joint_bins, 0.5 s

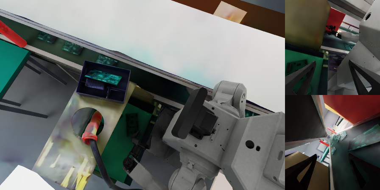R joints 37 4 -27 109 -69 -5 27, 352 -438 143, 98 -16 8, -2 -52 -85, 89. L joints -36 26 4 -124 15 18 78, 238 116 207, 1 -98 -21, -95 -8 32, 89. Camera 244 141 1275, 13 -23 -96, -86 -51 0

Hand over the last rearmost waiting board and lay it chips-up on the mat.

103 135 107 116 61 113 44 255 128 128 128 128 128 128 128 255
